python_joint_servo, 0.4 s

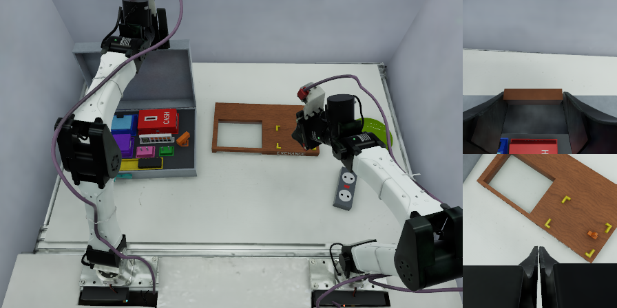R joints 15 74 51 -15 -19 -8, 340 -167 193, 64 50 -59, 57 -82 -8, 0. L joints -9 119 118 -26 -11 -5, 596 244 299, 90 6 -44, 6 -100 -1, 63. Camera -166 6 976, 49 0 -87, 1 -100 0
right.servo_j([0.254, 1.285, 0.891, -0.258, -0.324, -0.147])
right.gripper.move(0.000)
left.servo_j([-0.155, 2.082, 2.068, -0.447, -0.198, -0.092])
left.gripper.move(0.063)

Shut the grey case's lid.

left.servo_j([-0.152, 2.077, 2.069, -0.435, -0.197, -0.091])
left.gripper.move(0.054)
